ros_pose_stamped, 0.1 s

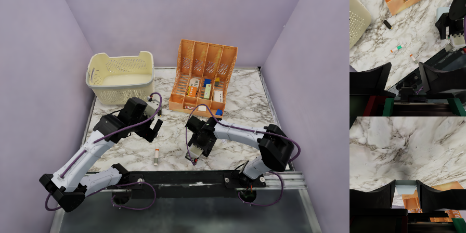R 190 -106 52, 3 8 -100, 52 85 8, 60. L 184 158 228, 49 -39 -78, -63 -78 0, 86. Camera -173 45 944, 50 -1 -86, -1 -100 0
right_pose: {position: {x: 0.1897, y: -0.1064, z: 0.0517}, orientation: {x: 0.273, y: 0.961, z: 0.043, w: 0.004}}
right_gripper: {position: 0.0599}
left_pose: {position: {x: 0.1843, y: 0.1580, z: 0.2277}, orientation: {x: 0.890, y: -0.312, z: 0.314, w: 0.111}}
left_gripper: {position: 0.0857}

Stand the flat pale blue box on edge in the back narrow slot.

right_pose: {position: {x: 0.2156, y: -0.0841, z: 0.0683}, orientation: {x: 0.354, y: 0.920, z: 0.167, w: 0.021}}
right_gripper: {position: 0.0549}
left_pose: {position: {x: 0.1843, y: 0.1580, z: 0.2277}, orientation: {x: 0.889, y: -0.313, z: 0.314, w: 0.111}}
left_gripper: {position: 0.0858}
